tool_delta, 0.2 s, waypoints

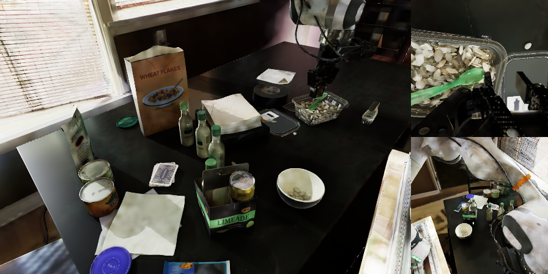R 376 408 798, -11 99 -6, -85 -12 -51, 35. Camera 541, -2 59 81, 100 4 0

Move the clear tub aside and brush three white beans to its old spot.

R515550507509501498495
